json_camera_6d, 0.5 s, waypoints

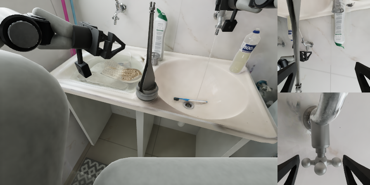R 374 -390 590, 10 -50 86, -99 -4 9, 68. L -83 -161 435, 64 -18 75, -72 -48 50, 89. Base. Camera 457, -1 -70 -71
{"right": {"position": [0.374, -0.390, 0.590], "rotation": [0.011, 0.867, 0.498, -0.995, -0.042, 0.095], "gripper": 0.068}, "left": {"position": [-0.083, -0.161, 0.435], "rotation": [-0.272, 0.857, 0.438, -0.720, -0.483, 0.498], "gripper": 0.089}, "base": [0.000, 0.000, 0.000]}

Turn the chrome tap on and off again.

{"right": {"position": [0.373, -0.389, 0.591], "rotation": [0.012, 0.871, 0.491, -0.995, -0.037, 0.091], "gripper": 0.051}, "left": {"position": [-0.083, -0.161, 0.435], "rotation": [-0.274, 0.856, 0.438, -0.719, -0.485, 0.498], "gripper": 0.089}, "base": [0.000, 0.000, 0.000]}
